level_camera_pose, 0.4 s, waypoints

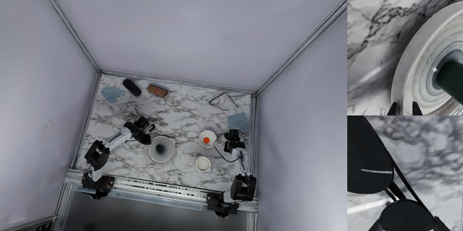R 397 1389 204, 27 96 8, 93 -24 -27, 52. L -152 1403 246, 43 86 -27, 74 -50 -44, 16. Camera 1439, 1 96 30, 100 -1 0
R599847301527596508593476473052 L462851312543586473574450456016

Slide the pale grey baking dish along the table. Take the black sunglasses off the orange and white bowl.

R599853299524597504595478477045 L461853312541587473575451456015
